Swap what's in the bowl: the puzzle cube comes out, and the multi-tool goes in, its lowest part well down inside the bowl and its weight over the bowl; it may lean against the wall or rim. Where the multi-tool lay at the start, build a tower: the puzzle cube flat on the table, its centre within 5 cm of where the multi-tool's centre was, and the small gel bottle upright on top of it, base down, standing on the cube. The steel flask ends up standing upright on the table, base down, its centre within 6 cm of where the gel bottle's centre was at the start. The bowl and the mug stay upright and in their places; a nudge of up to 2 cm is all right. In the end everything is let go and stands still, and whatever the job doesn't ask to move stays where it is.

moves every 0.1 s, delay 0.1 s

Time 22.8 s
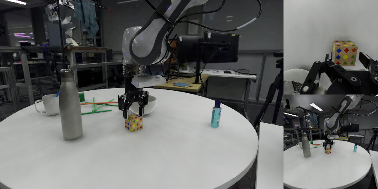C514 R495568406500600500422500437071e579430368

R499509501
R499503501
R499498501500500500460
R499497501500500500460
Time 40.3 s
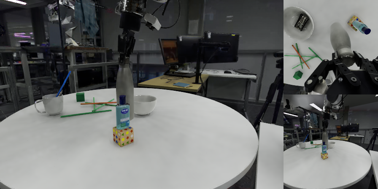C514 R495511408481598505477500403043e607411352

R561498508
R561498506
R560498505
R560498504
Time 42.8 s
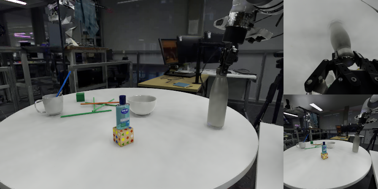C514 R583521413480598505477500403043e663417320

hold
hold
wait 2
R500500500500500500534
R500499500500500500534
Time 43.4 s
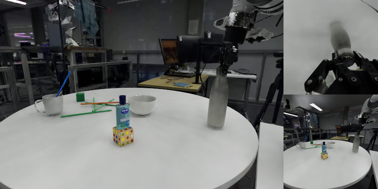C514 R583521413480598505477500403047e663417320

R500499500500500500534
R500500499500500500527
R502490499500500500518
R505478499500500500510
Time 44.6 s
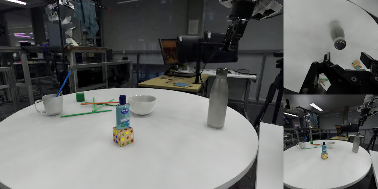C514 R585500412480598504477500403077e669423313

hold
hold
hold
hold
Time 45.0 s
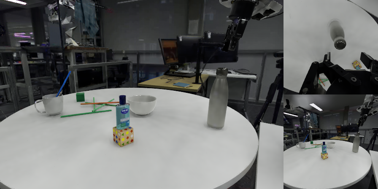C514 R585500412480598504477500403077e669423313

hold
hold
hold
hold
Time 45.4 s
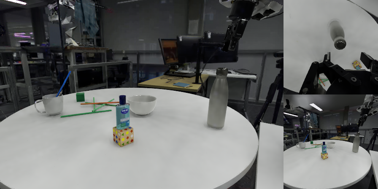C514 R585500412480598504477500403077e669423313

hold
hold
hold
hold
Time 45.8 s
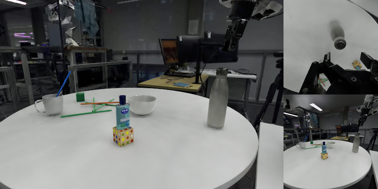C514 R585500412480598504477500403077e669423313

done
